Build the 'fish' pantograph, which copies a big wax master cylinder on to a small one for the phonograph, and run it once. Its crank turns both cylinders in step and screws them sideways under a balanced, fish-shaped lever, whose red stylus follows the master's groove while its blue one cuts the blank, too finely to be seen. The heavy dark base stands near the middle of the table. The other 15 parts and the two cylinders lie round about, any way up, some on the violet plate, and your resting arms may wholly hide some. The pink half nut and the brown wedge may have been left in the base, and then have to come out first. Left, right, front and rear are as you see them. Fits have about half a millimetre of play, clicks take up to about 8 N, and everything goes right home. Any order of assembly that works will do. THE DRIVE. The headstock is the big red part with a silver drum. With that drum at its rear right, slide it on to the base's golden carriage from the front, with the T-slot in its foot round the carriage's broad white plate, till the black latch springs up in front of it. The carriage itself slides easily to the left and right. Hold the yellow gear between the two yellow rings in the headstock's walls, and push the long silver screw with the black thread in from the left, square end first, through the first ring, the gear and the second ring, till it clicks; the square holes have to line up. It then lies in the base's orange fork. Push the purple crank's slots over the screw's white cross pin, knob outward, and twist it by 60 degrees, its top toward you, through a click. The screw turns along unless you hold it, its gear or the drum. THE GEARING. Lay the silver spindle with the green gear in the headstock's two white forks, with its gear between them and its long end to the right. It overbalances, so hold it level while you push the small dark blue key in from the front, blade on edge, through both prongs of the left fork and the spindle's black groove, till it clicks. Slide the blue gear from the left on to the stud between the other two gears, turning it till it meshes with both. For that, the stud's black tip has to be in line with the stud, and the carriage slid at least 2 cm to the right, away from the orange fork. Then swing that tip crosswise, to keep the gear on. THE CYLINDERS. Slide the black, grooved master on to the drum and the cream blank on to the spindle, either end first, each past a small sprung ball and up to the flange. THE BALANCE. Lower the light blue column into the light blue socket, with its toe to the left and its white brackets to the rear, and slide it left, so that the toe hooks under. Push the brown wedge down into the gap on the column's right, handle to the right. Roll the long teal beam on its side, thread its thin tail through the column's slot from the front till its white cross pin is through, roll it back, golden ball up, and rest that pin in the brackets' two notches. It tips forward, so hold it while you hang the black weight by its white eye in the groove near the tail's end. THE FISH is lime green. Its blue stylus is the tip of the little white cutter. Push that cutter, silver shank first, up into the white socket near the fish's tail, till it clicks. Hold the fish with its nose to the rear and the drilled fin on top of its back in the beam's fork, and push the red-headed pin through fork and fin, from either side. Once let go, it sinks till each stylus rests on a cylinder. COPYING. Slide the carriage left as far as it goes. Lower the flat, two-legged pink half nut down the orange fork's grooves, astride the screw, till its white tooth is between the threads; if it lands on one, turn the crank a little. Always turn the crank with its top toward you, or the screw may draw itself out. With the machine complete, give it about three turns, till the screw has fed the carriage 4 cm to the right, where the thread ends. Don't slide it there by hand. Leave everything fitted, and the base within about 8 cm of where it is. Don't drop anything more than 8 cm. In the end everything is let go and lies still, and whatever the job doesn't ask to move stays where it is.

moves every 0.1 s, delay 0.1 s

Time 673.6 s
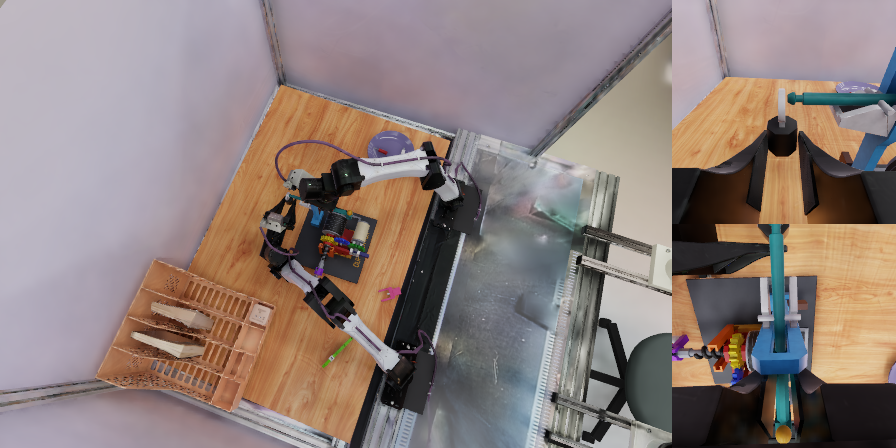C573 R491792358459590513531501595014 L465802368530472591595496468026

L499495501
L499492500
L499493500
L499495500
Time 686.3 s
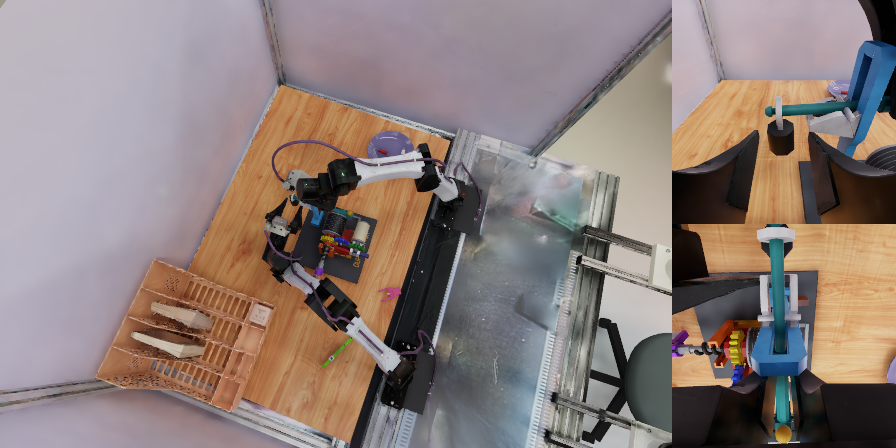C573 R492792357463592512531500595014 L469798364533473591594500466046

L497512508
L497512508
L497512508
L498511507
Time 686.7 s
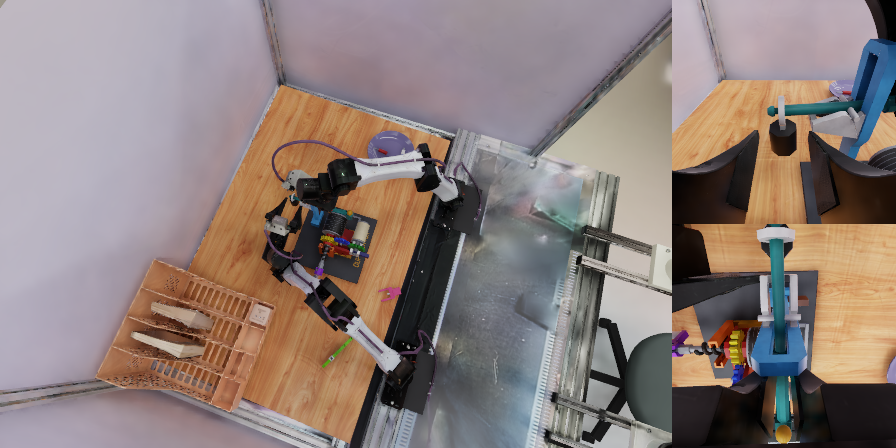C573 R492792357463592512531500595014 L469798365532473591594500467046

L500507505
L500501502
L500496501
L499496499
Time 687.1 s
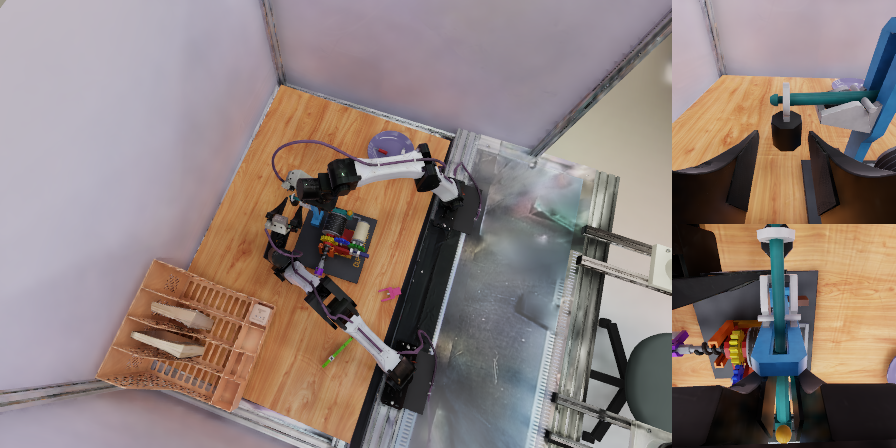C573 R492792357463592512531500595014 L469802367530473591595498468046

L499497499
L500498499
L500498499
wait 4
L500499499500500501460
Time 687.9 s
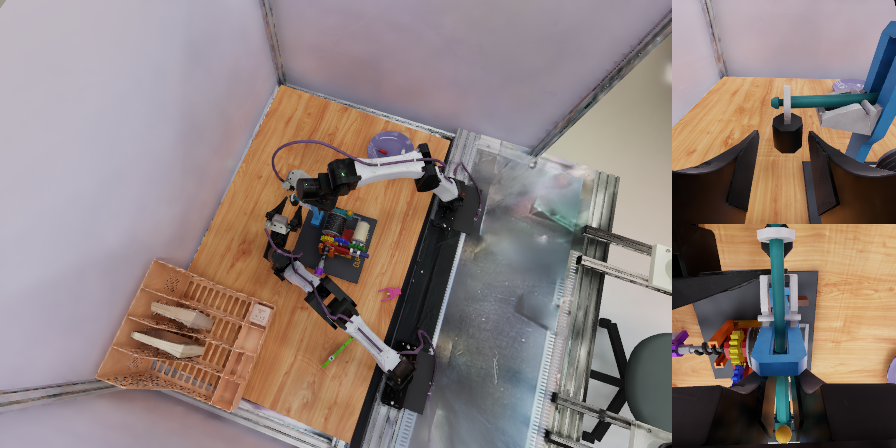C573 R492792357463592512531500595014 L468801367530473591595498468046

L500499499500500501460
L500499499500500501466
L500499499500500501475
L500499499500500501475
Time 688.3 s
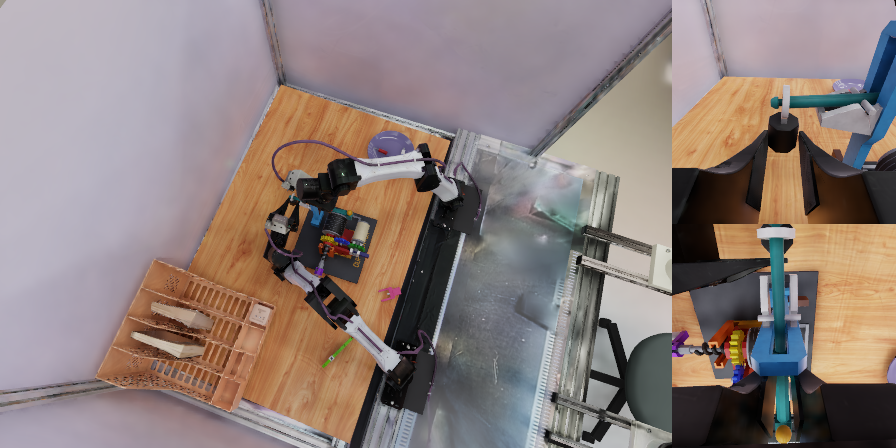C573 R491792357463592512531500595014 L468801367530473591595499468027

L500499499500500501475
hold
hold
hold
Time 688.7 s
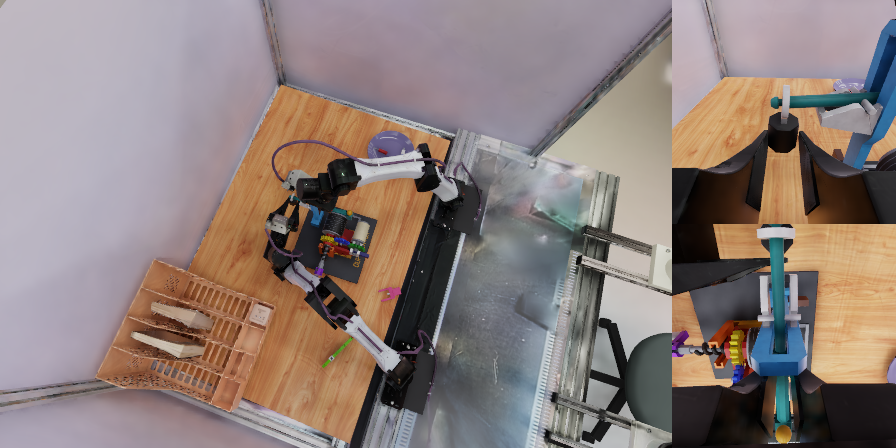C573 R491792357463592512531500595014 L468801367530473591595499468027

hold
L500498499
L500497499
L501497500
L501497500
L501497500
L500497499
L501497500
L501497500
L501497500
L500497499
L500497499
L500498500
L500497500
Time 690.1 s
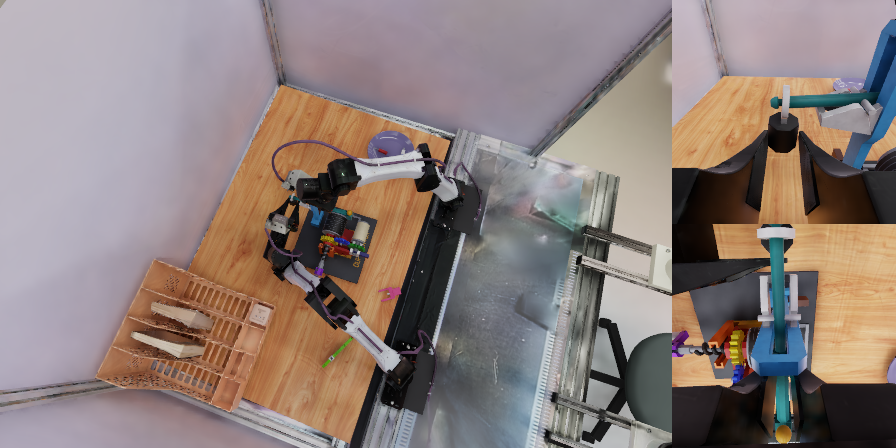C573 R491792357463592512531500595014 L468801367531474591595499468027

L500497500
L500497500
L500498500
L500498500
L499497500
L498496500
L498496500
L499496501
L499496501
L499496501
L499496501
L499496501
L499496501
L499496501
L499497501
L500497500
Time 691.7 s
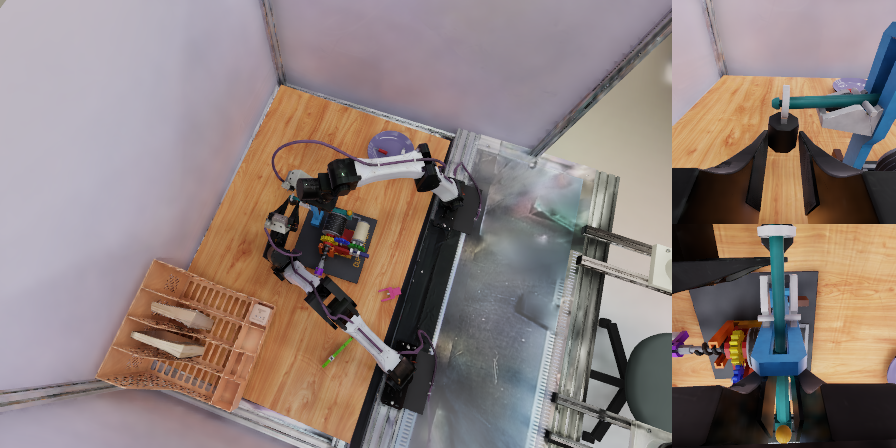C573 R491792357463592512531500595014 L468801367531474592595498468027

L500497500
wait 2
L499499499
L498499499
L498499500
hold
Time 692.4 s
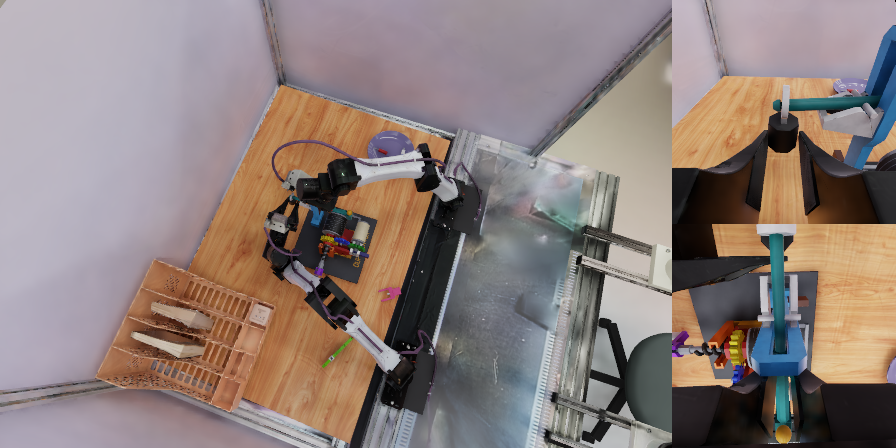C573 R491792357462592512531500595014 L468800367531474592595499468027

L500502500
R502500500 L500503500
R502500500 L500505500
R502500500 L500506500
R502500500 L500506499
R502500500 L500506500
R502500500 L500506500
R502500500 L500506500
R502500500 L500506500
R502500500 L500506500
L500506500
L500506499
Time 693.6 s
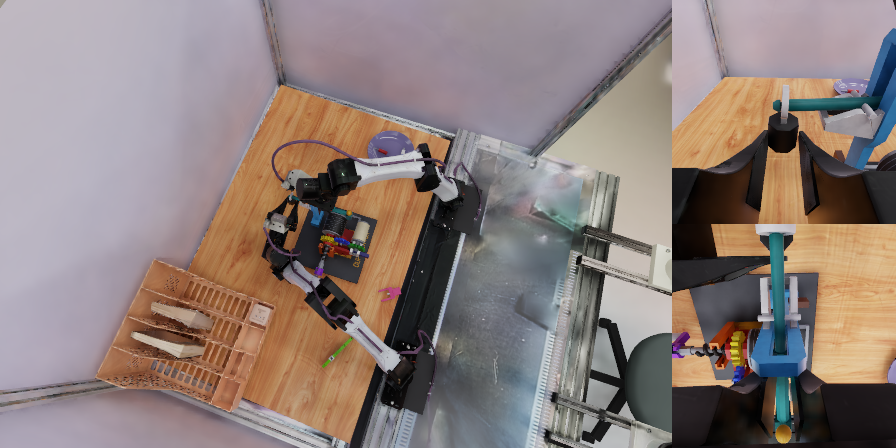C573 R491792357462592512531500595014 L467800367531474591595499468027

L500506500
L500506500
L500505500
L499505500
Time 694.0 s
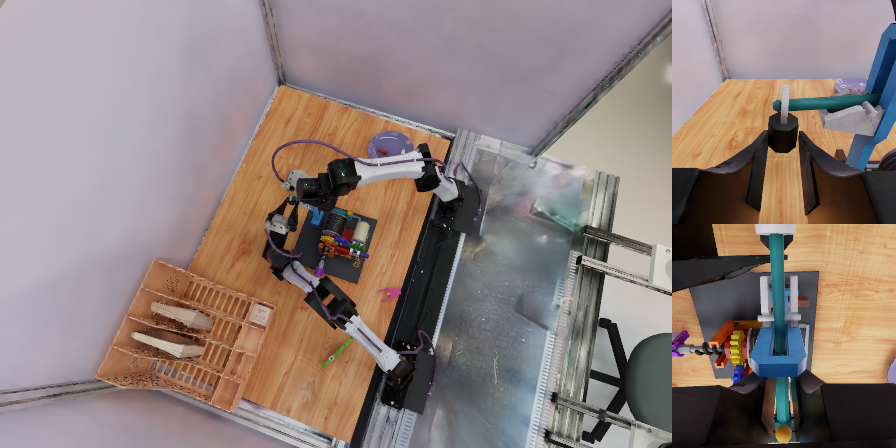C573 R491792357462592512531500595014 L468800367531473591595502468027

L499505500
L499505500
L500504501
L500504501
L499504501
L499504500
L499504500
L499504501
L499504500
L500504500498500496490
L500504500498500494490
L501504500497500493490
L501504500497500492490
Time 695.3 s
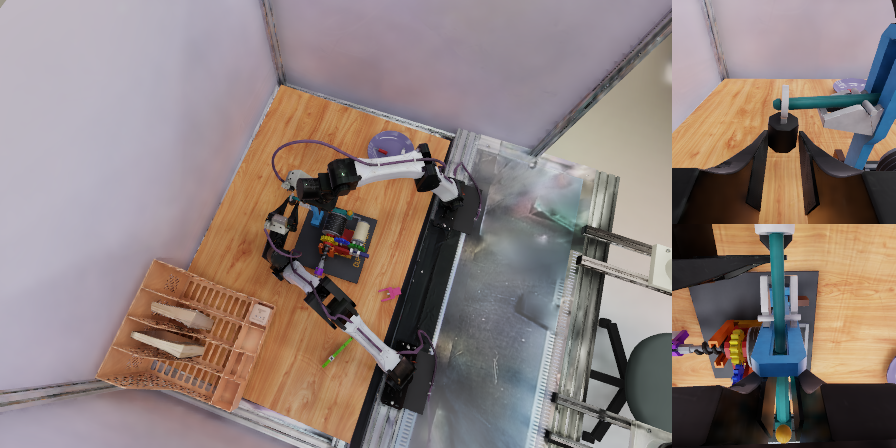C573 R492792357463592512531500595014 L468800366531473591595500467027

L500505500497499493490
L500506500498499494490
L500506500498499495490
L499504500499499496490
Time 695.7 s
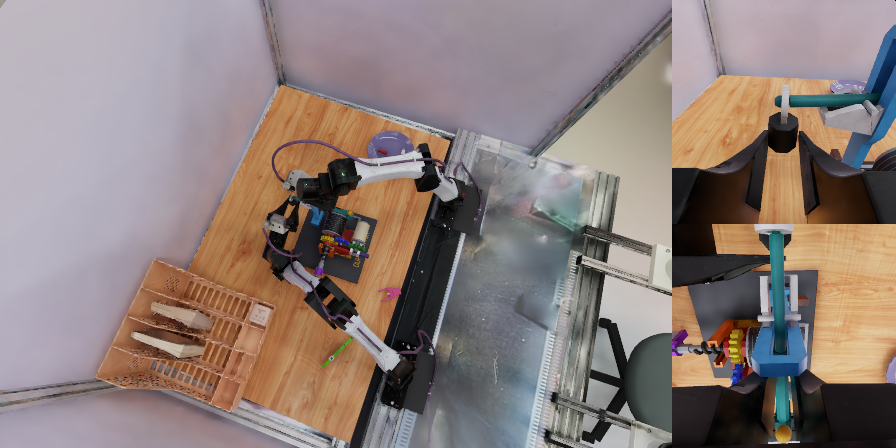C573 R492792357463592512531500595014 L468801366531473591594496467027

L499504500499498497490
L499503500499498497490
L499503500
L499503500
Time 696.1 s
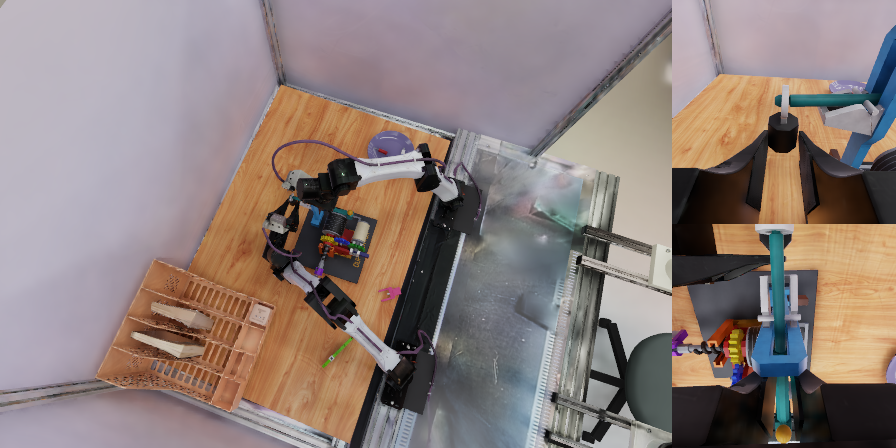C573 R492792357463592512531500595014 L468802367531473591594494467027

L498501499
hold
hold
hold
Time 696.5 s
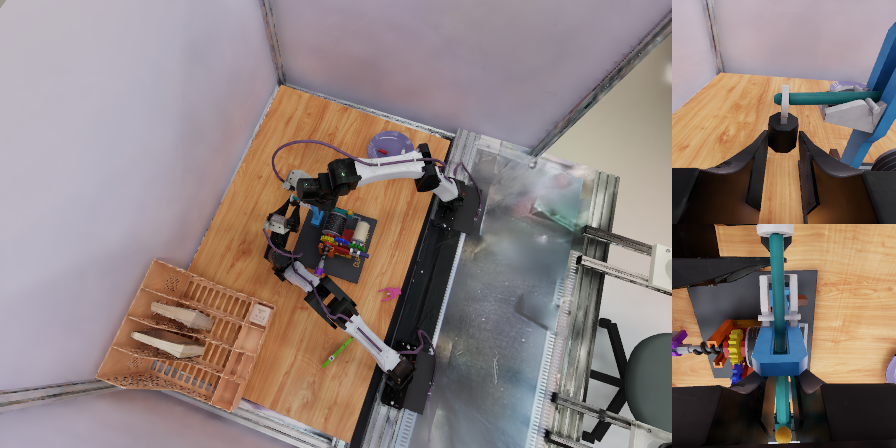C573 R492792357463592512531500595014 L468803367529473592594493468027

L500498500
L500498500
hold
hold
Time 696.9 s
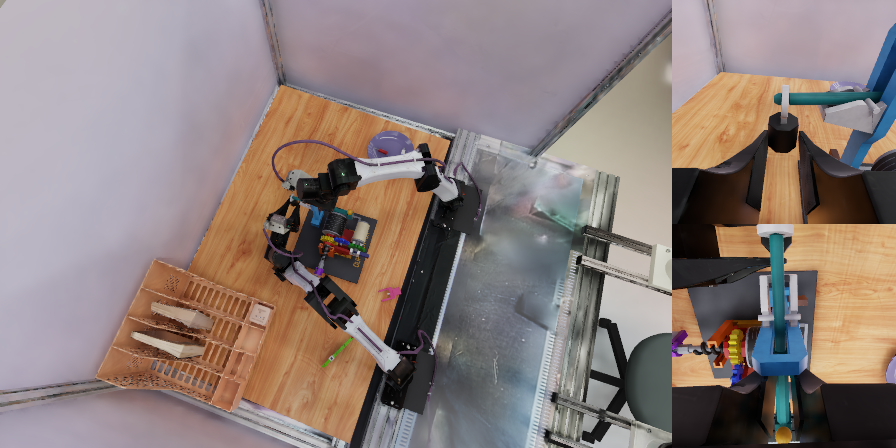C573 R492792357463592512531500595014 L468803367529473592594492468027

hold
hold
hold
hold
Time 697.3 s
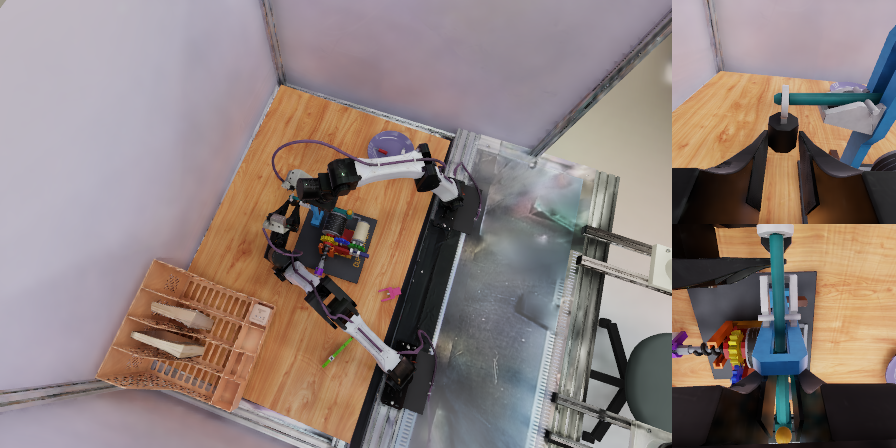C573 R491792357463592513531500595014 L468802367529473592594491468027

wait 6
L501499500501501501516
L501499500501501501516
L500499500501501501515
L501498500
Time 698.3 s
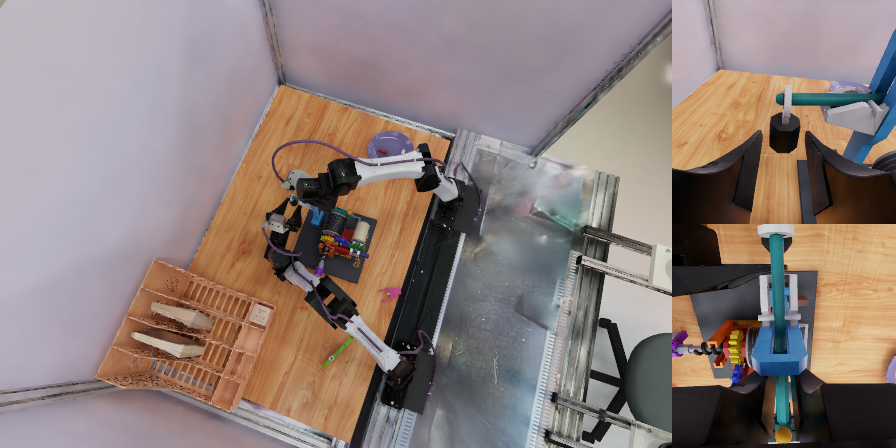C573 R492792357463592512531500595014 L468803367528474592594490468041

L501497499502501503500
L501497499502501503500
L501497499502501503500
L499498492
L497500485
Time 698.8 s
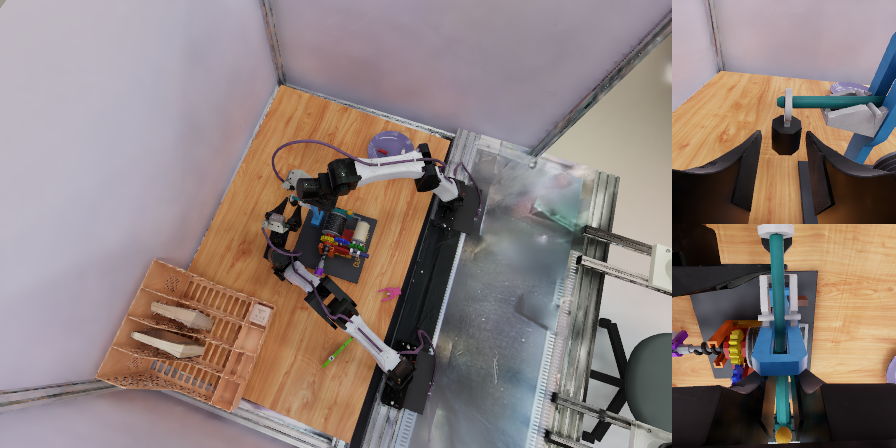C573 R492792357463592512531500595014 L468802367529473592594492468041

L497503485
L497505483
L500507484
L503508486498501498500
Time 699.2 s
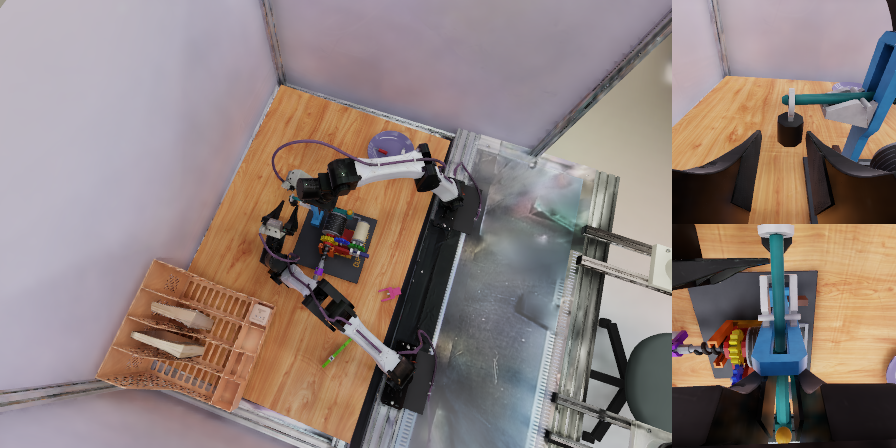C573 R492792357463592512531500595014 L465800363529472591595495469041

L503507487497501498500
L503504488498501498500
L502500488
L502496488
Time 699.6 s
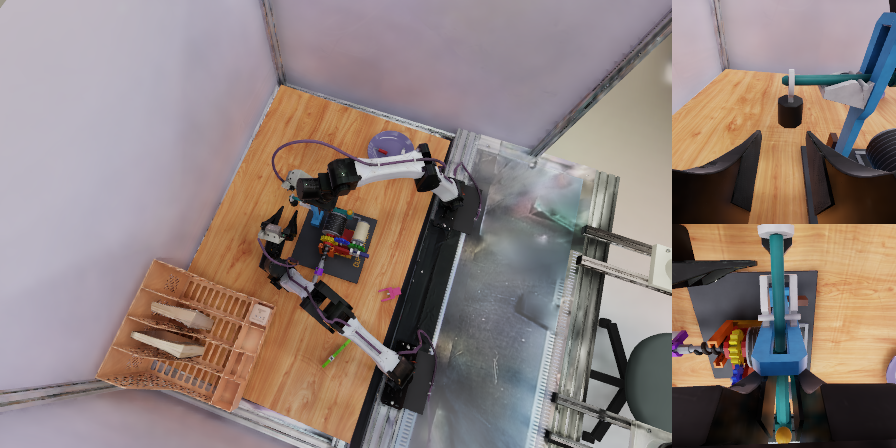C573 R492792357463592512531500595014 L464803359528473592595493469041

L502496489
L504497492
L505496495
L506496497
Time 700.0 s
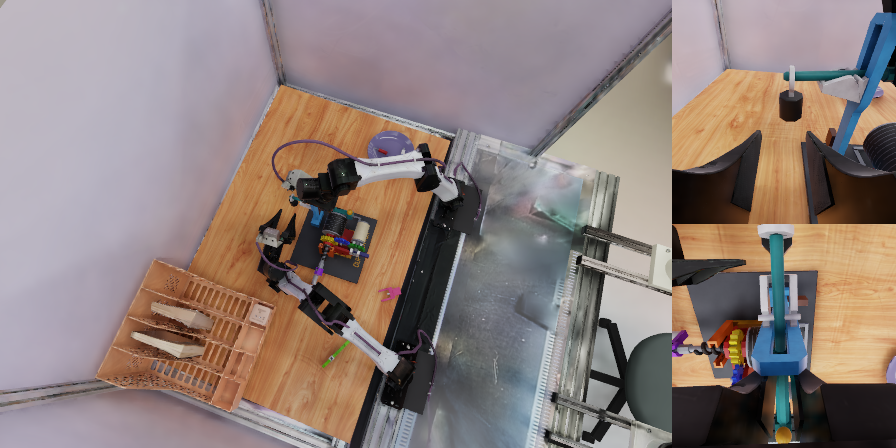C573 R492792357463592512531500595014 L463803357528472592595493469041

L506496497
L506496498
L504495498
L503495499
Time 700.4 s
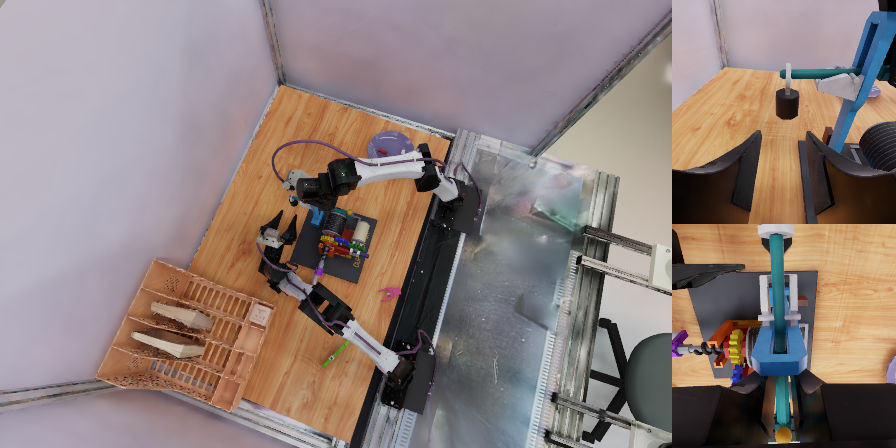C573 R492792357463592512531500595014 L464803356529473592594492468041

L502497500
hold
L500503501
L499503500
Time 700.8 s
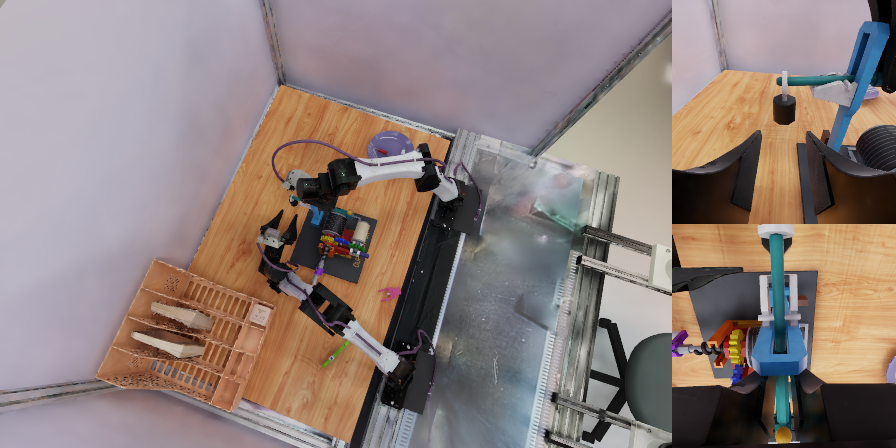C573 R492792357463592512531500595014 L465801356529473592594493468041

L499503500
L500503500
L500502501
L500503501
L499502500
L499503500
L499502500
L500502501
L500502501
L500502500
L499502500
R500500500500500501514 L499502500
R500500500500500501514 L500502500
R500500500500500500513 L500502500
R502501501 L500502501
R503501501 L500502500
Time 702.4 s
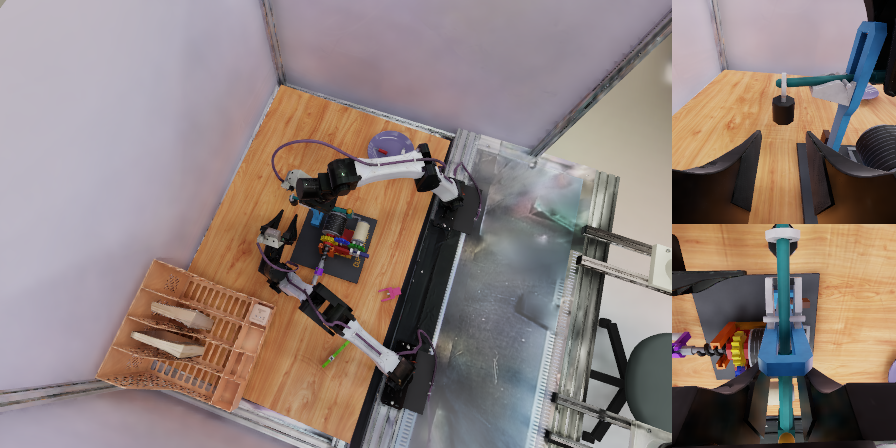C573 R491792357462592512531501595027 L465802356529473592594493468041

R503501501 L500502500
R503501501 L499502500
R506493500 L500502500
R509486499
R514473498
R516461497
R514470496
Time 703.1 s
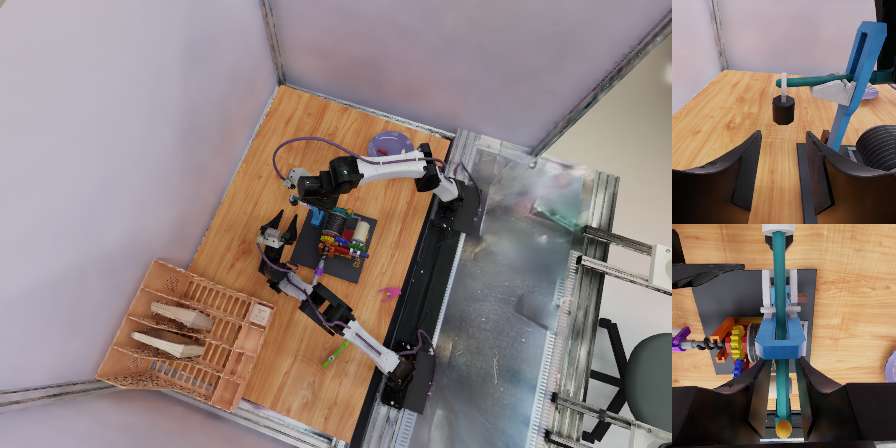C573 R493787357461591511531501595027 L465802356529473592594493468041

R512489497501501497500
R509509499502501493500
R505513500502501494500
R502512500502501495500
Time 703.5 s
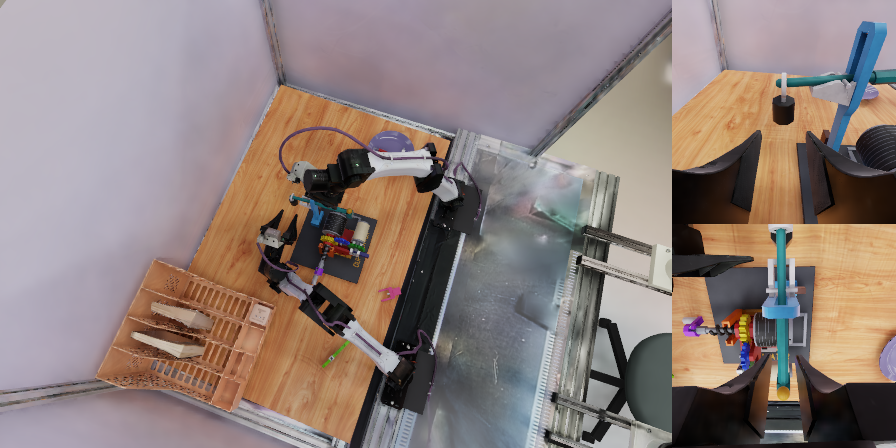C573 R495779356459590510530503595027 L465802356529473592594493468041

R500511499501501496500
R500510499501501497500
R499507499
hold
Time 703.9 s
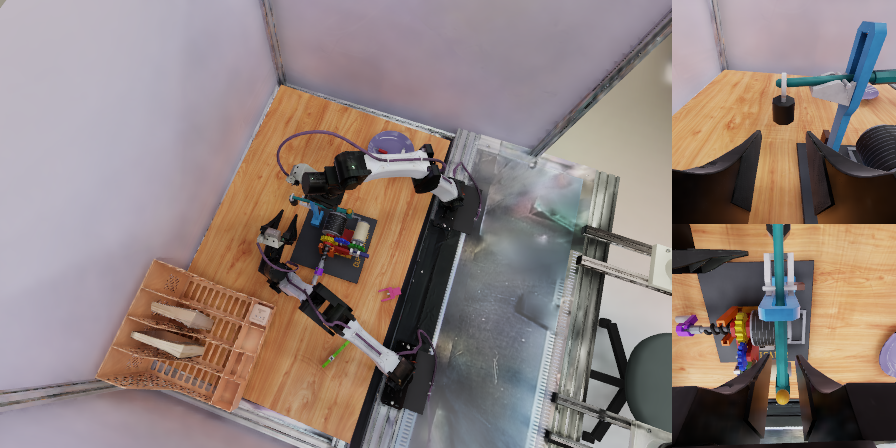C573 R496782356462592511531501595027 L465802356529473592594493468041

hold
R499499502
R499498502
R499497501
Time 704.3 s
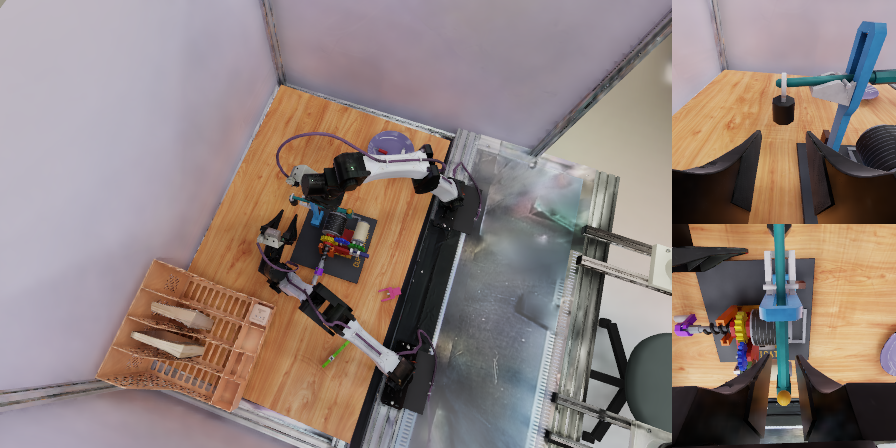C573 R496783356463592511531501595027 L465802356529473592594493468041

R498497501
R498496501
R499497501
R500497501
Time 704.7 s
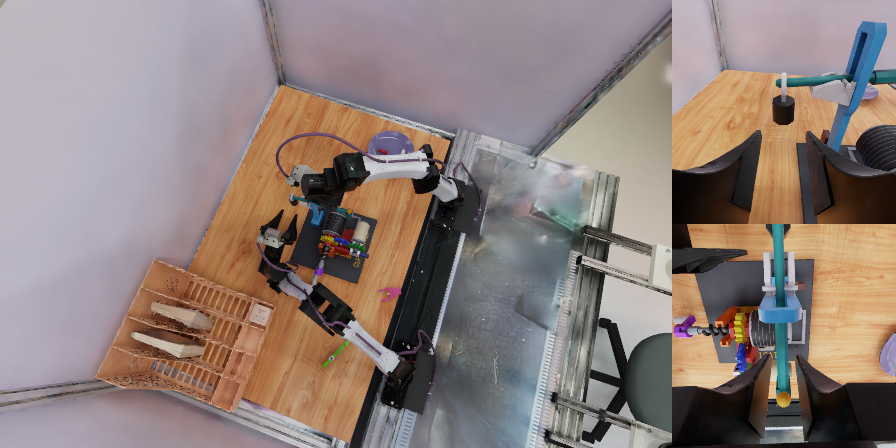C573 R496783356463592512531500595027 L465802356529473592594493468041

R500497501
R500495501
R501494500
R501494500
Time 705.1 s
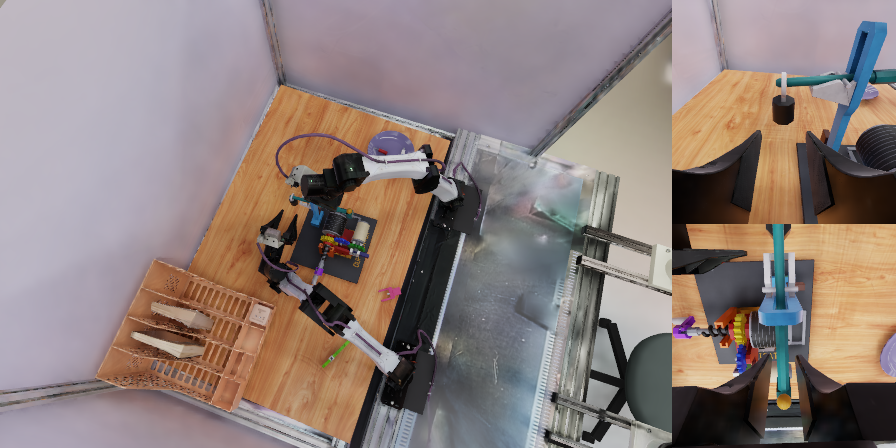C573 R496783356463592512531500595027 L465802356529473592594493468041

R501495501 L493479499498497493500
R501495500 L486458498496495486500
R500496500 L482436495495492480500
L483429495499492487500
L482414492501490487500
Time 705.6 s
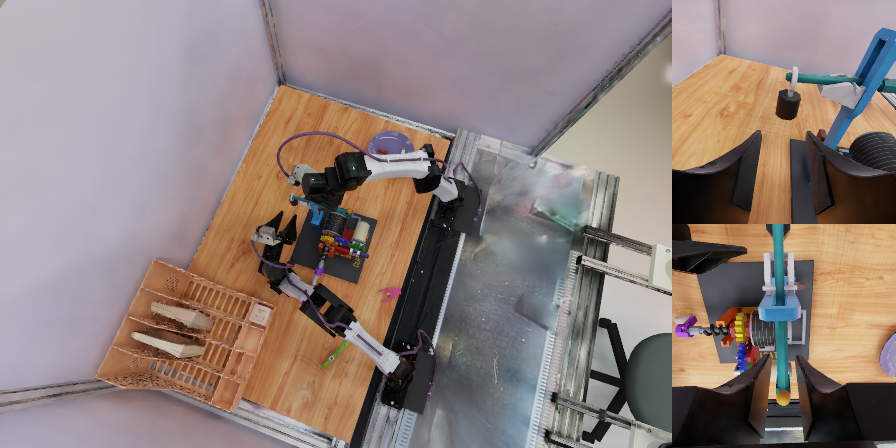C573 R496782356462592512531501595027 L463800356523477594593476471041

L484417489500488485500
L486423486496487478500
L489422481496486477500
R500502500 L491420477496486477500
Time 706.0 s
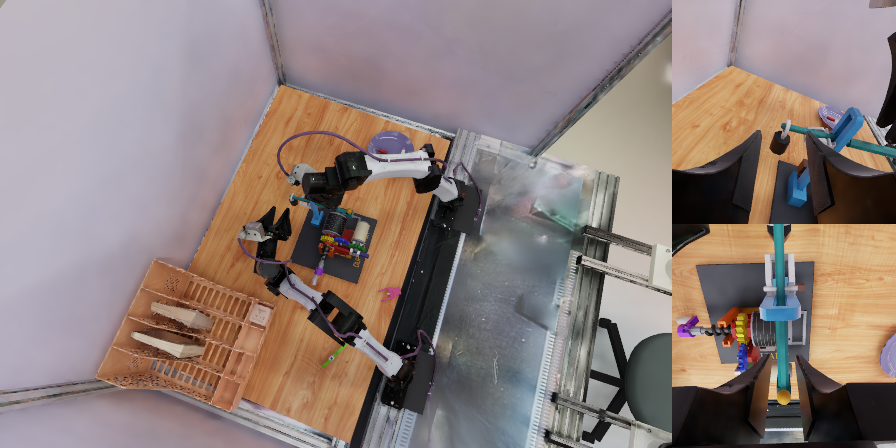C573 R496781356461591512531501595027 L459781353511478597590461481041

R500503500 L495425473496485477500
R501503500 L498433471495485476500
R501503500 L504442468495485476500
R501504500 L508447465495485477500
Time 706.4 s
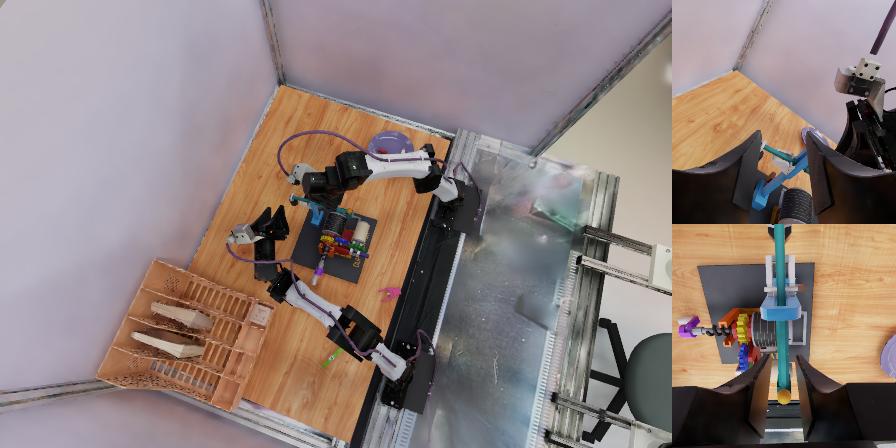C573 R495781356461591511531502595027 L458762346494483598581442495041

R501504500 L515449459496483477500
R501504500 L519449454496482479500
R501503501 L523445450498481482500
R501503500 L525442448500481486500
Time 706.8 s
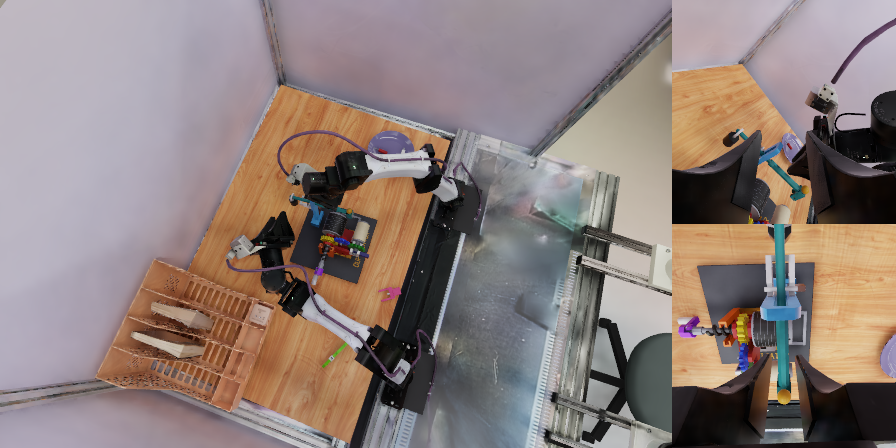C573 R495781356461591512531502595027 L463750335476492597565425510041

R501503500 L527445446502481491500
R500503500 L528451446503482493500
R500503500 L527461450504483495500
R500503500 L525467455504485497500
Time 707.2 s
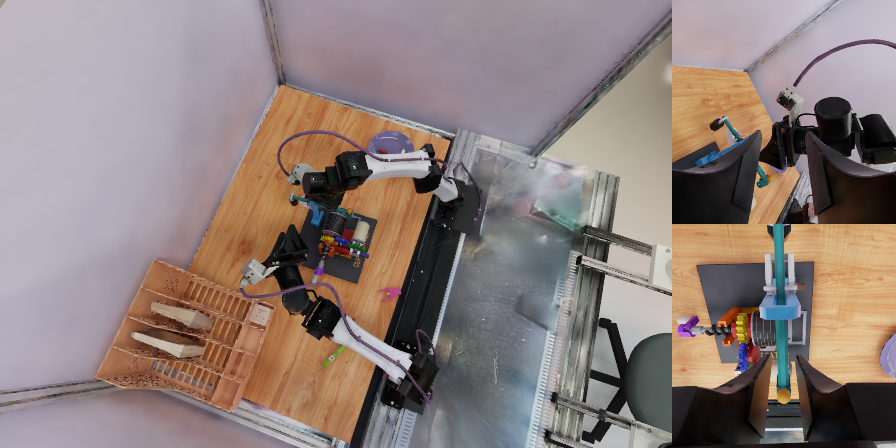C573 R496781356461591512531501595027 L471734320460495591555419520041

R500503500 L524472459504486498500
R500503500 L524476460504486498500
R500503500 L526477460504486499500
R500503500 L528478459505487500500
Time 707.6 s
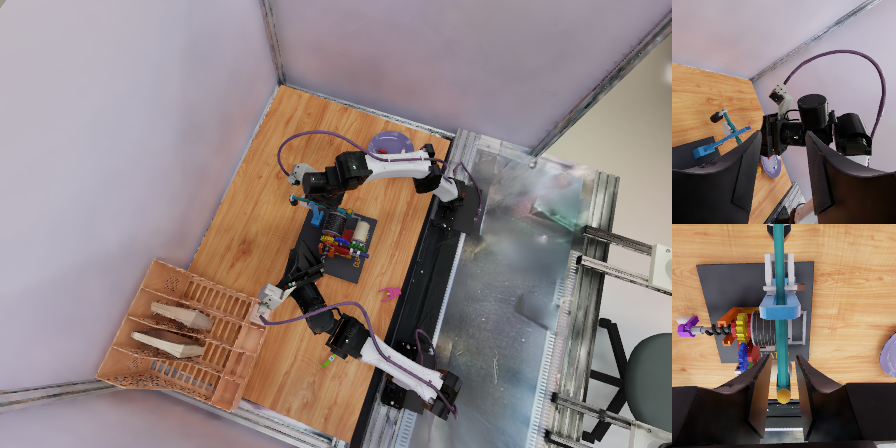C573 R496781356461591512531501595027 L479728308448495585549417525041

R499502500 L529479458505487501500
L528483458505486500500
L528487460505487500500
L526490463505487500500
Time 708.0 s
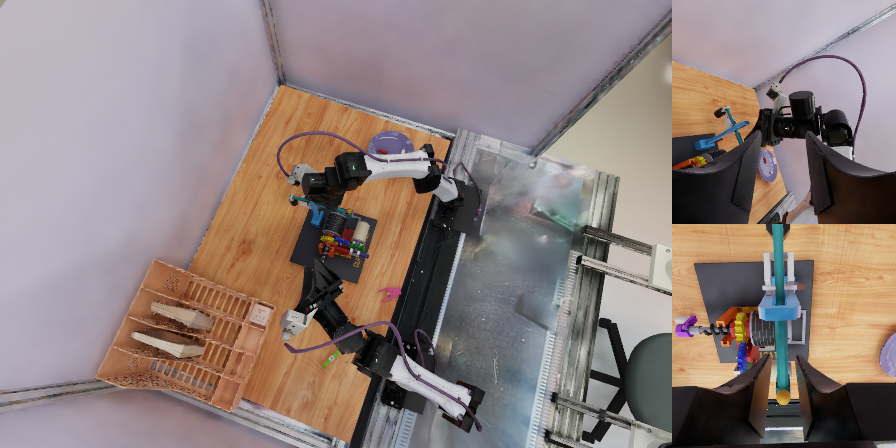C573 R496782356462592512531501595027 L488724296438493578545415529041

L521493467505489500500
R500498500 L517494473504490500500
R500498500 L513495478503492500500
R500497500 L508495486503495501500
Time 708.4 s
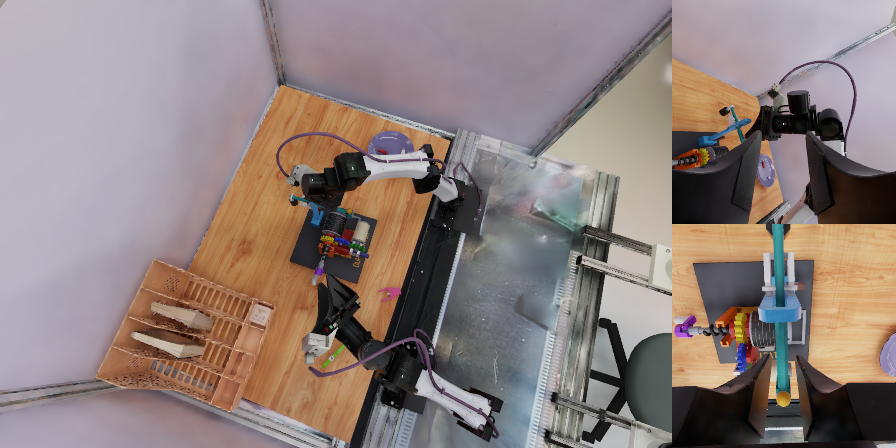C573 R496782356463592512531501595027 L495723286430492571541414530041

R500498500 L507495488503495501500
R500498500 L507495489503496502500
R500498500 L508493488503496502500
R500498500 L509492488503496503500
